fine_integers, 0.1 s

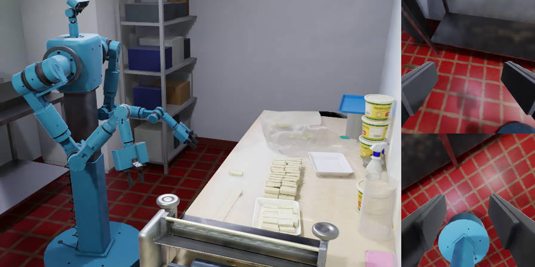R 374 -407 81, 21 -19 -96, -68 -74 0, 46. L 519 420 -71, 72 1 -69, 0 -100 -1, 72. Base. Head 0 37. Camera 814 -1955 876, -10 93 -34, 99 11 0
37405,-40703,8077,28030,-10952,4149,4585,51851,41985,-7134,-28806,140,-12222,7200,0,0,0,0,6527

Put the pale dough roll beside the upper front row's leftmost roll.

37404,-40702,8081,28030,-10953,4144,4428,51849,41980,-7140,-28818,131,-12204,7200,991,64,178,0,6525
